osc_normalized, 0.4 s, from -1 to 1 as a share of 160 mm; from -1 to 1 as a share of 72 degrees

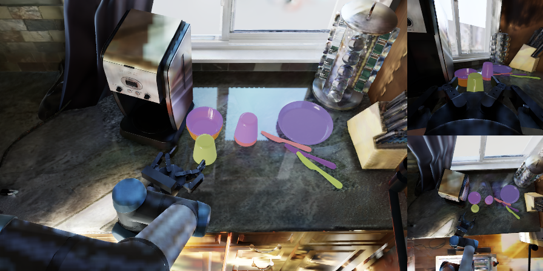R 480 -49 107, 86 -50 -7, -50 -87 1, 85. Camera -85 -101 997, 58 1 -81, 2 -100 0

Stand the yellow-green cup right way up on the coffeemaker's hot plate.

[0.317, -0.207, -0.312, 0.001, 0.000, 0.029, -0.99]
